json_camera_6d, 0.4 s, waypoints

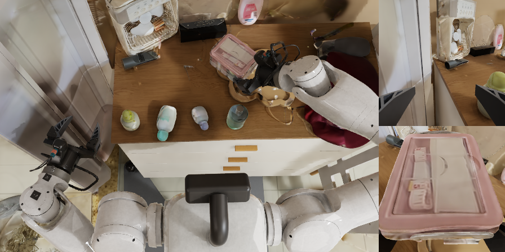R 176 -169 1062, -52 -23 82, 66 -72 22, 86. L -312 -8 1011, 25 -81 52, 97 25 -9, 90. Camera 1083, 1 -30 -96
{"right": {"position": [0.176, -0.169, 1.062], "rotation": [-0.539, -0.656, -0.528, 0.661, -0.718, 0.218], "gripper": 0.086}, "left": {"position": [-0.312, -0.008, 1.011], "rotation": [0.059, -0.525, -0.849, 0.965, 0.247, -0.086], "gripper": 0.090}}

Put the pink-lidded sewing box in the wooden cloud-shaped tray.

{"right": {"position": [0.229, -0.172, 1.055], "rotation": [-0.367, -0.786, -0.497, 0.850, -0.501, 0.164], "gripper": 0.045}, "left": {"position": [-0.312, -0.008, 1.011], "rotation": [0.058, -0.525, -0.849, 0.965, 0.247, -0.087], "gripper": 0.090}}
